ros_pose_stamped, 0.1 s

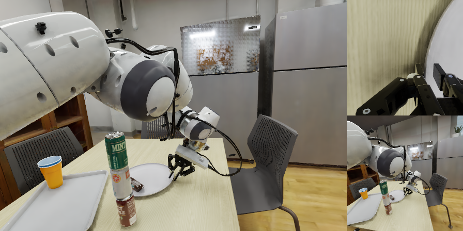R 679 -78 24, -11 52 -85, -15 83 53, 21. Camera -16 -327 485, 93 30 -24, 28 -96 -8
pose: {position: {x: 0.6793, y: -0.0780, z: 0.0244}, orientation: {x: 0.085, y: -0.957, z: -0.275, w: 0.032}}
gripper: {position: 0.0210}

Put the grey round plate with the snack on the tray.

pose: {position: {x: 0.6829, y: -0.0758, z: 0.0175}, orientation: {x: 0.085, y: -0.959, z: -0.271, w: 0.024}}
gripper: {position: 0.0217}
